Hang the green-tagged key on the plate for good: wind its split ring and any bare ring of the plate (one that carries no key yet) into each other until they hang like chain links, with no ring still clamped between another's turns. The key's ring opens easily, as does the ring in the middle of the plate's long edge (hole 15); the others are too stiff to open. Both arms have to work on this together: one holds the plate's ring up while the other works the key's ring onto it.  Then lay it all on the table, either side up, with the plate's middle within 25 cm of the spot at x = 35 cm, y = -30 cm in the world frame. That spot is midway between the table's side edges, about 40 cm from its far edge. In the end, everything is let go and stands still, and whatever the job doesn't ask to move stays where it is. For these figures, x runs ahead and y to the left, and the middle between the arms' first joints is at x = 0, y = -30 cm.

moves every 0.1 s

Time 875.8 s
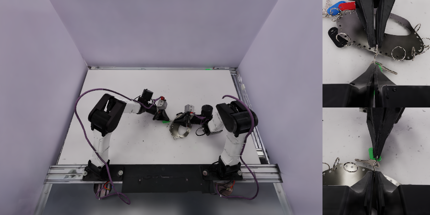C559 R519703347402513515514496599002 L516700352591533473474494404002

R500497502
R501497502 L501499499
R501497502 L502499499
R501497502 L502499498
R501497502 L501499498
R501497502 L501499498
R501497502 L502499498
R501497502 L502499498
R501497502 L501499498
R501497502 L501499498
R501497502 L501499498
R501497502 L501499499
R501496502 L502499498
R502495503 L502499498
R502495503 L501499498
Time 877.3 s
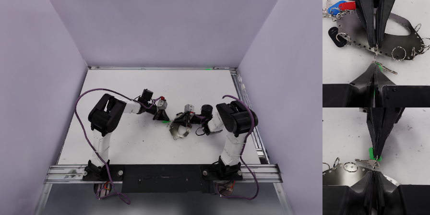C559 R519703347402513514514497599002 L516700352590533473474494404002

R501495503 L501499498
R501494503 L502499498
R502494503 L502499498
R502494503 L502499498
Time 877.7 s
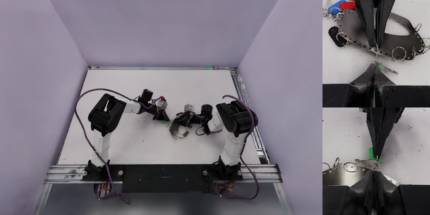C559 R519703347402513514514497599002 L516700352590533474474494404002

R502494503 L502499498
R502494502 L502499498
R502494503 L502499498
R502494503 L502499498
R502494502 L502499498
R502494502 L501499498
R502494502 L502499498
R502494503 L502499498
R502493504 L502499498
R502492504 L502499498
R503492504 L502499498
R503492504503500500499 L502498498
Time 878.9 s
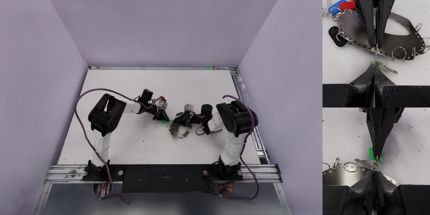C559 R519703347402514514514498599002 L516700352590533474474494404002

R503492504503501500499 L502498498
R503492504504501500499 L502498498
R502493504504501500499 L502498498
R503493504504501500499 L502499498
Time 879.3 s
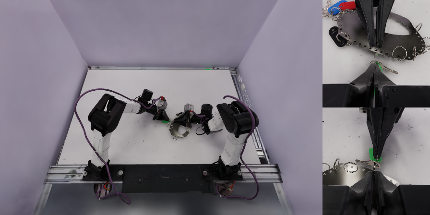C559 R519703347402514514514499599002 L516700352591533474474494404002

R502494504504501500499 L502499498
R502495504504501500499 L501499497
R503499504 L499500498
R503500504 L498500498
